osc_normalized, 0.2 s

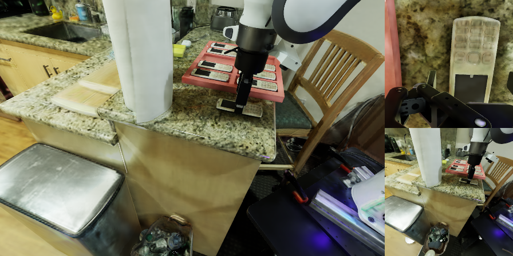R 370 253 18, 0 1 -100, -72 69 1, 88. Camera 31 608 335, 64 -38 -66, -46 -88 6

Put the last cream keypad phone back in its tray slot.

[-0.001, 0.003, 0.000, 0.000, 0.000, 0.000, -1.00]
